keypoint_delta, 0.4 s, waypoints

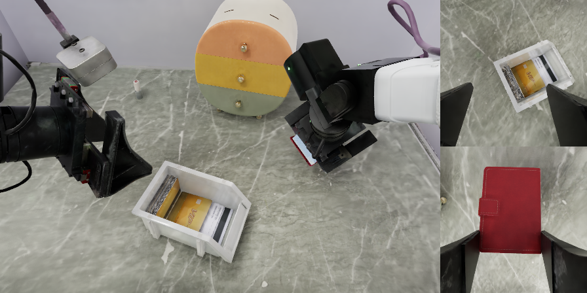R 196 407 371, 36 76 54, 53 31 -79, 73. L -126 303 262, 67 46 58, 68 -7 -73, 92. Camera 501, 2 75 66, 100 -3 0

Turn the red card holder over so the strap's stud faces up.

R538459458403465510356513556 L530511549504504447590395476
